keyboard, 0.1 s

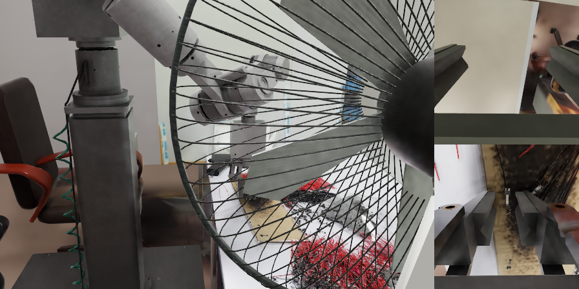R 80 449 975, 0 100 1, 100 0 8, 19. L 80 202 1485, -7 100 2, -98 -7 -16, 74. Camera 476, 0 30 95, 100 0 0

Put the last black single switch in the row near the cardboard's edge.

R> f1
